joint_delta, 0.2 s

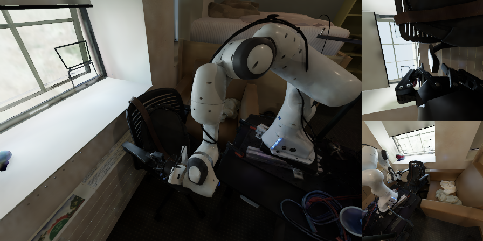R joints 36 63 19 -113 -140 90 76, 489 421 3, 99 11 -12, -13 7 -99, 62. Camera 117 689 620, 43 -63 -64, -82 -58 2

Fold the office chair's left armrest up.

R486524477560479551487495
